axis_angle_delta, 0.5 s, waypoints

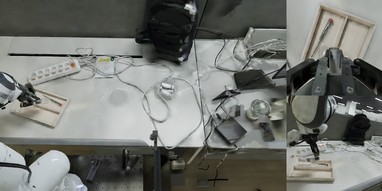R 438 219 105, 4 -29 -96, -100 -2 -4, 21. Camera -40 -352 1150, 44 -1 -90, 0 -100 1

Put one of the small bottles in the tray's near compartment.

position: -1.5 6.4 -2.6; rotation: -0.41 0.91 0.03 2.1; gripper: 1.2
